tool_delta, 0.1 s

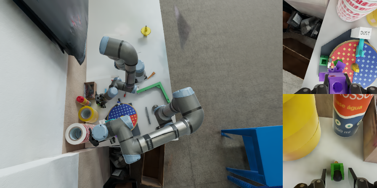R -394 1403 290, -56 82 -14, -24 0 97, 39. L -197 1038 14, -1 100 0, -42 -1 91, 27. Camera 1429, 0 96 26, 100 0 0

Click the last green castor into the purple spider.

R499500504500500500501 L500500500500500500473
